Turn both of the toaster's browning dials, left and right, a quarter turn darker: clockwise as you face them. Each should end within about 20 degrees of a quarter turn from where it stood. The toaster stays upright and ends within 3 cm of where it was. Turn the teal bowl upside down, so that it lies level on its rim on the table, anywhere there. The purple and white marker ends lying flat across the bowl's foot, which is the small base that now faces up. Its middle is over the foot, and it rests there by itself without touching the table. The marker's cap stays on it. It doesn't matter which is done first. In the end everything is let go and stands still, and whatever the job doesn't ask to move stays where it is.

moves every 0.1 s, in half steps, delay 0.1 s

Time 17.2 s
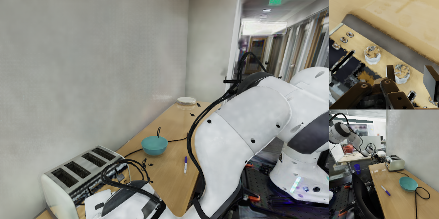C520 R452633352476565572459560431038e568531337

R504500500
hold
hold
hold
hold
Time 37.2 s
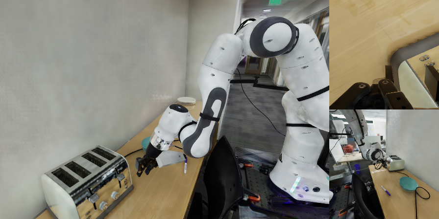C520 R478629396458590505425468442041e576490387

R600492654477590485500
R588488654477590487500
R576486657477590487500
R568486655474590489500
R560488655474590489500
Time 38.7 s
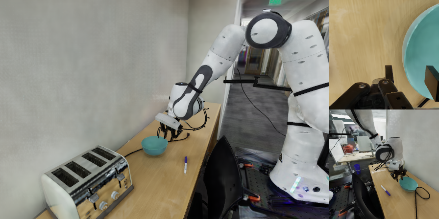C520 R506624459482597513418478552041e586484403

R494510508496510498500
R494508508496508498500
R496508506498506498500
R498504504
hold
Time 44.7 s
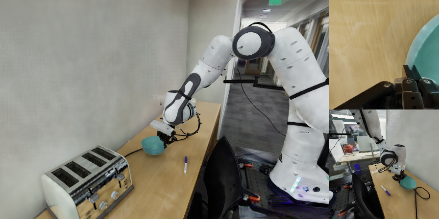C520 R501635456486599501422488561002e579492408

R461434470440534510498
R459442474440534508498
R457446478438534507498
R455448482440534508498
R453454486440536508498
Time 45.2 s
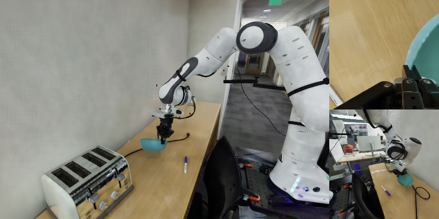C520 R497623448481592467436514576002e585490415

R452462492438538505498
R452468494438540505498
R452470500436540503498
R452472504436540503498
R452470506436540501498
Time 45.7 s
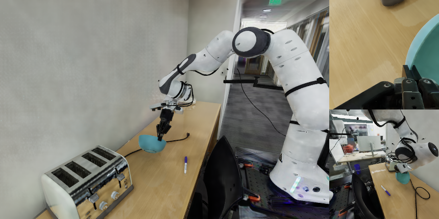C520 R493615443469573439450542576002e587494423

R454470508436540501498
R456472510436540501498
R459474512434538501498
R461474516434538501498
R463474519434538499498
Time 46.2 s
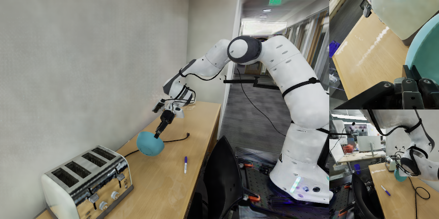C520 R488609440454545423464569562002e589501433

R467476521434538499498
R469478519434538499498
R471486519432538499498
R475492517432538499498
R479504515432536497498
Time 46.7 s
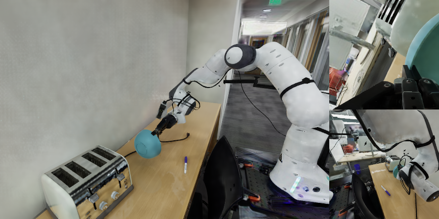C520 R484605440437513423472589537002e591509441

R485512515432536497498
R487518514432536497498
R489524514432536499498
R491528514438532497498
R493532514446526498498
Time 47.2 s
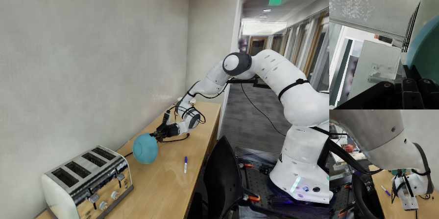C520 R481607440423484438476597506002e594519448

R495532516458520498498
R495528516470514497498
R495518518480510497498e502526510
R493508518486506495498
R493504518490504496498
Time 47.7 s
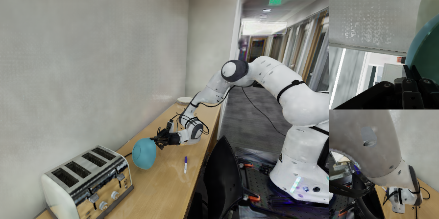C520 R481611439418472450474596489002e595527452

R493504516494502494498
R495506516494502494498
R495508514494502494498
R496508512496502494498
R498508510
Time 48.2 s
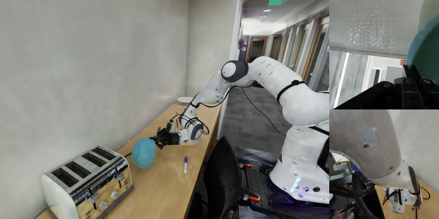C520 R481611440417471451474596487002e595527452

R498508506
R498508504
R498506500
R498504500
hold
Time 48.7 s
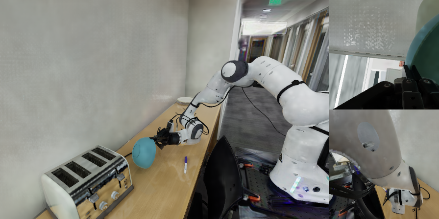C520 R481612442417472452476596486002e595527452

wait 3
R500502500
R502504500
R508508502
R512512506
R518514509
R524516511
R526516511
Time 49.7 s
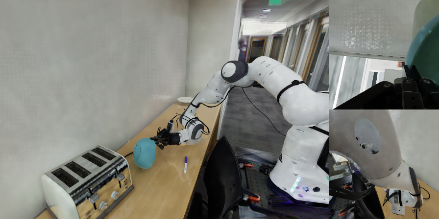C520 R481613443416474452477596487002e595528452

R528514511
R530512509502498502498
R530510507
R532510507
R534512505502496502498
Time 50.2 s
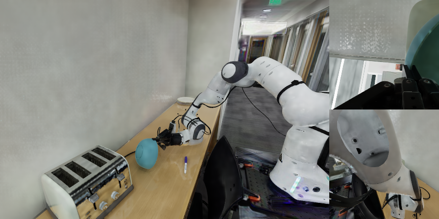C520 R484615445415475454478597487002e596528453

R530512503
R530514501502494500498
R530518499504494500498
R530520499504494498498
R530522499504496498498
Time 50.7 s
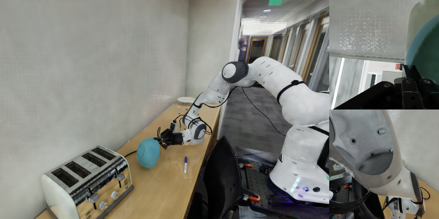C520 R486616447415475454478597487002e597528453

R530524499504496498498
R528524499504496498498
R526524497504496498498
R524524495504496496498
R522524495504496496498
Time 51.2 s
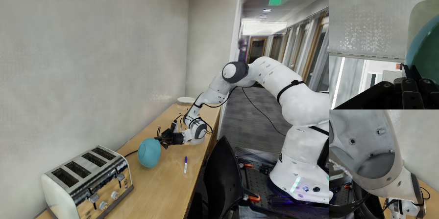C520 R487616448415474453478597487002e597528453

R522524495504496496498
R520524495502496496498
R518524493
R518524493
R516524493
R518524495502496496514
R520524499502496496508
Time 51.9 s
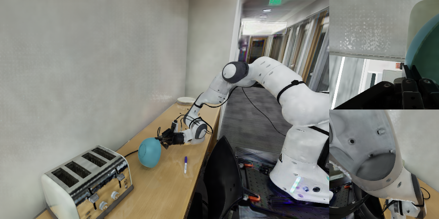C520 R488616448415474453478597488003e598528454

R522526501504496496507
R516514507
R510502506502498500500
R508496508
R508494508502498500500
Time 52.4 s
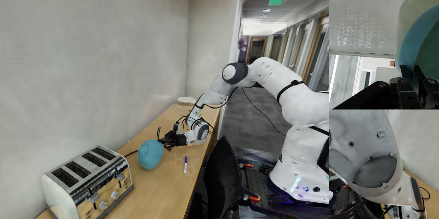C520 R492621449415479452482598489010e598529454

R508494510
R508492508502500500500
R506492508
R504490504502498500500
R502488502
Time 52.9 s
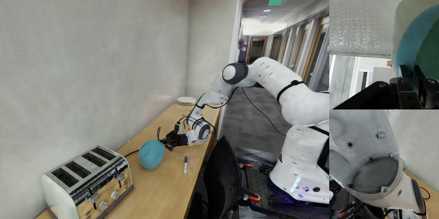C520 R494623450415480452483598490010e599529454

R500486500
R498484500
R496484500
R496484500
R496484500
R496484500
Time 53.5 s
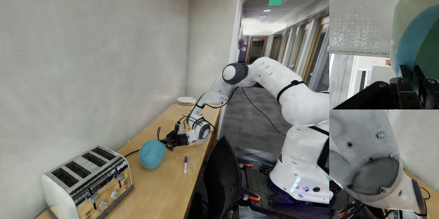C520 R494623451415481451483598491010e599529454

R498486498
R500490498
R502496498
hold
hold
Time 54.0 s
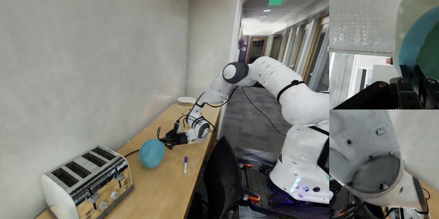C520 R493621451415481450483598491010e599528454

hold
hold
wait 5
R502498502502502494500
R504498504506502490500
R508500508511502480505
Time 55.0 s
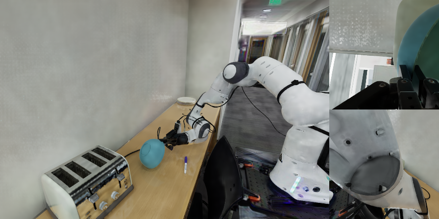C520 R494621450415481451483598491010e599527454

R512504510515502475505
R517508513519500465513
R523512513522500459510
R526520509524498457521
R526524505524498455513
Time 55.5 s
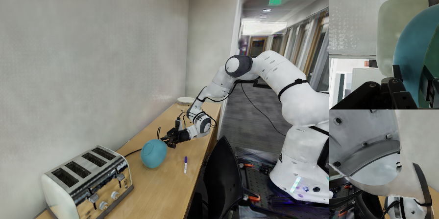C520 R496623453413499451499600500026e600519451

R522534501524498457527
R518542499522498461517
R514550497519498465531
R510556498517498467523
R506558498513498473526
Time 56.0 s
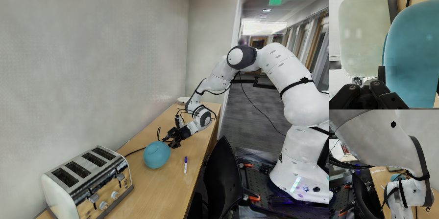C520 R499630454416526453522597514060e597509445

R502556498511498476516
R502548500509500480518
R500544502507500482513
R504534504507500482505
R504526506509500482500
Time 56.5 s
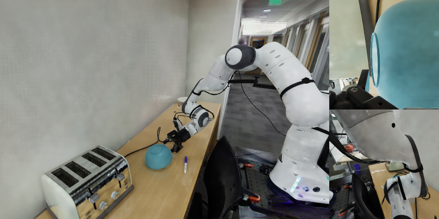C520 R500638454420540455534592521087e593508442

R512520510509500482500
R517512515509500482500
R525504517507500484500
R533500519507500484500
R541500524507500482500
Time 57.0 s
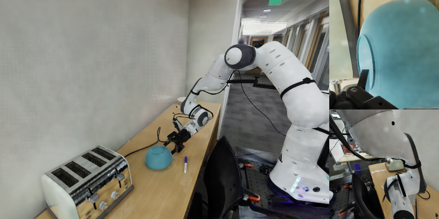C520 R503642456424549457542587525087e592507440

R547502526509500480500
R543476520519480487500
R537450514526462493500
R536442499532446499460
R535442487534440503460
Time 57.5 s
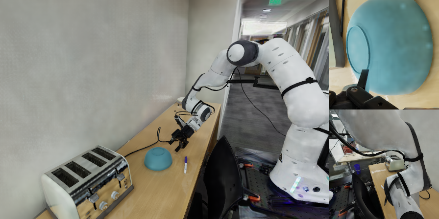C520 R511640461432559455545581538086e593502438

R539460470536434507460
R546480456536432509464
R550494448534430509474
R552500446534430509484
R546500450534430509494
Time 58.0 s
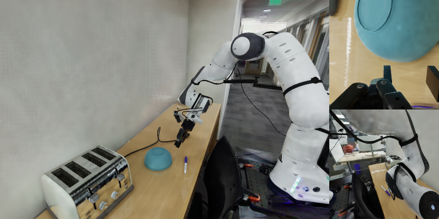C520 R519635456451569446521569569041e594495432

R542500456536430509500
R534498461538432510500
R529500465540432510500
R525500467540432508500
R523500469540430508500
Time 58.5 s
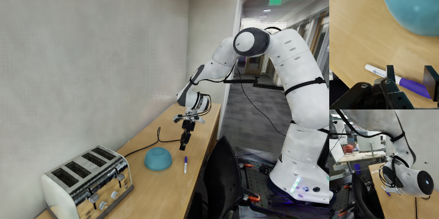C520 R526636449471579446485552584038e593492426

R519498471538430508500
R517498471538430510500
R515498475538432510500
R513500475538432510500
R511498474536430507500
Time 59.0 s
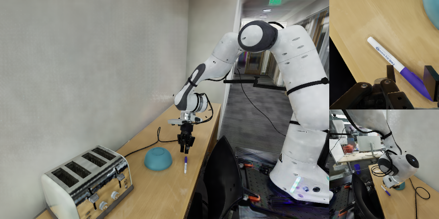C520 R529637444489590458447531579038e591487419

R509498474536430507500
R509498476536430507500
R509498478536430507500
R511498478536430507500
R509498478536430507500
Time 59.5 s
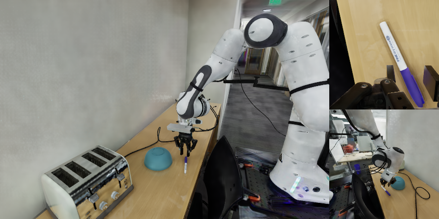C520 R529638439499597477417512555038e590484411

R509496480534436507500
R509496482532440505500
R508494488524454505500
R508494492516466503500
R506492500510478502500
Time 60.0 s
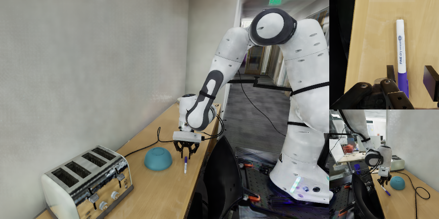C520 R530639435500600497403501523038e590482404

R504492506506488500500
R502492508504492500500
R500494508502494500500
R500494506
R500496504
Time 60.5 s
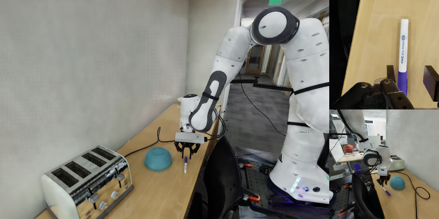C520 R531638435499600500402499518038e590481402

hold
hold
hold
hold
hold
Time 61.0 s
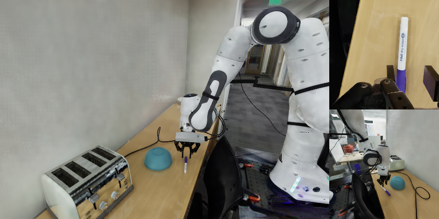C520 R531638435499600500401499516038e590481402

hold
R500510500
R500522500
R498548502
R496572502498500498500
R494586504
R490590504
R484578505
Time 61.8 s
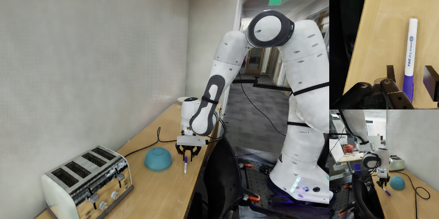C520 R533644435501600500401501515038e587484403

R482564505
R480544505
R480530503
R482520503
R482516501
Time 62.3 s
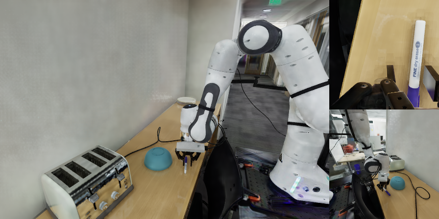C520 R533651436502600501401501515038e581489406

R484516501
R488516502
R492514502
R496510502
R498504500
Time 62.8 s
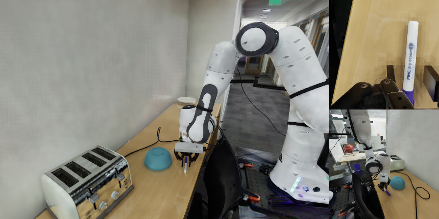C520 R531653436500600499401501516038e580491407

hold
R500496498
R502494498
R502494498
R502494498
R502494498
R502494498
R502494498
R502494498
R502494498
R504496498
R504498498
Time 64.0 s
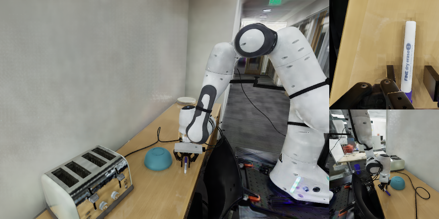C520 R530653436500600499401500516038e579491407

R506498498
R504500498
hold
hold
hold
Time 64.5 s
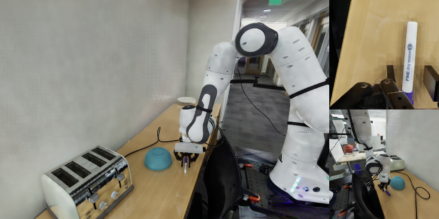C520 R530653436500600499401500516038e580491407

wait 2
R502500502500500500462
R502500502500500500462
R502500502500500500464
R500500502500500500475
R500500502500500500485
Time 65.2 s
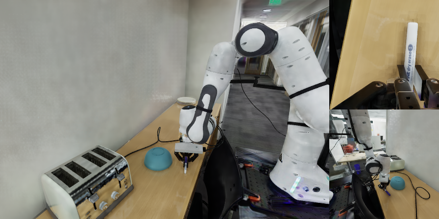C520 R530653436500600499401500516013e580491407

R500500500500500500490
R500500500500500500490
R500500500500500500490
R500490500
R500482500
R492452502
R484428503
R458396508
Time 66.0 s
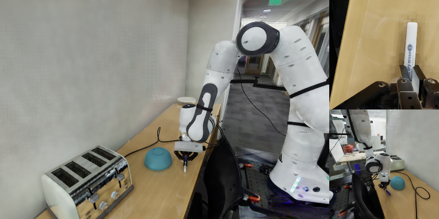C520 R530651436500600500401500516010e581489406

R433376513
R407382520
R389400527
R374440535
R364478541502502494490
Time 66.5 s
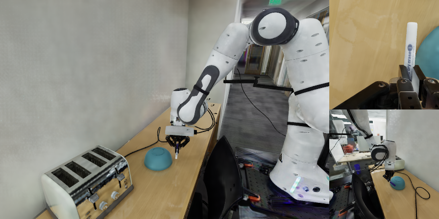C520 R516630439498600498401498514010e588482401

R372508543502504494490
R378530543504504492490
R404542536504504492490
R427542529504504492490
R453536522502504494490
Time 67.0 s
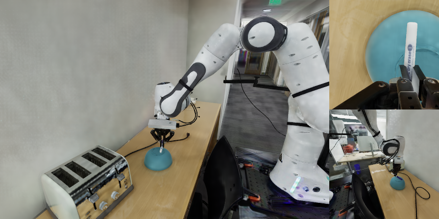C520 R496626444498600498401498514010e582487402

R471526517502504494490
R483520513502504494490
R490516512502504494490
R492516510502504494490
R494516510502504494490
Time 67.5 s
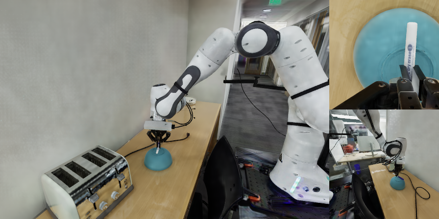C520 R492628445498600498401498514010e578491404

R494516510502504496490
R494514508
R496508506
hold
hold
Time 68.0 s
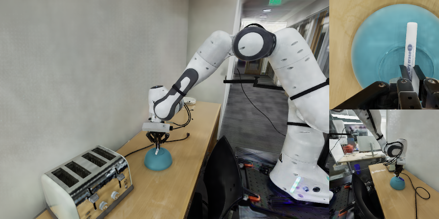C520 R491630446500600500401500516010e576493404

R500494498
R502496496
R502496494
R502496494
R504496496
R504496498
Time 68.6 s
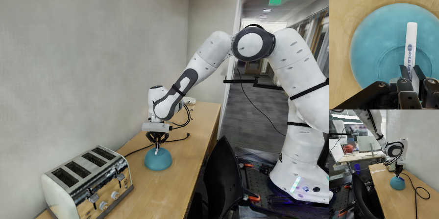C520 R491630446500600499401500516010e576494404

R504496498
R504496498
R504496498
R504496498
R504498496
R506498496
R504500498
hold
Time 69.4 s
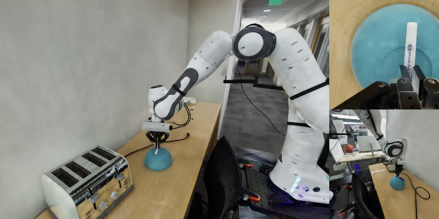C520 R491630446500600499401500516010e576493404

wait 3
R498510500
R496520498
R496532498
R492542498
R490542502
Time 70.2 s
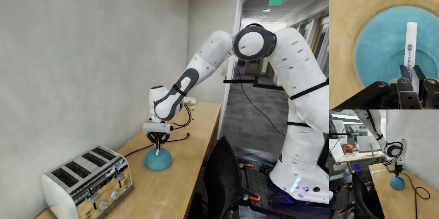C520 R493631445501600499401501516010e576493404

R486540503
R484532505
R484524507
R482518507
R482514509
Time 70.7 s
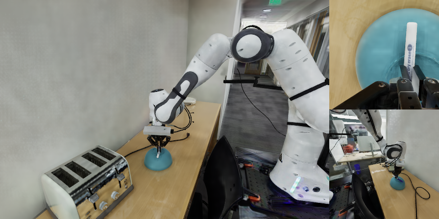C520 R493634444502600498401502516010e575495405

R482514509502500504520
R482514507502500504520
R484508507502500502519
R486500505502500502510
R490478504
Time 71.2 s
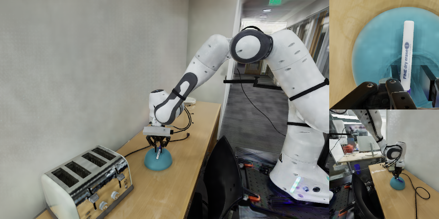C520 R492635445501600499401501516029e575495405

R492458502
R496432502500500500530
R502410500500500498530
R508394496498500496527
R514386497500500496518
